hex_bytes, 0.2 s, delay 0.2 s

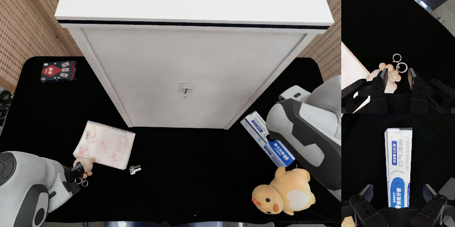R 388 681 203, 1 100 0, 84 -1 54, 85. L -324 719 40, 0 100 0, -78 0 -63, 36. Camera 800, 1 93 37, 100 -1 0

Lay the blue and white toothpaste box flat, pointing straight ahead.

804803809800800800000800800800800800800954
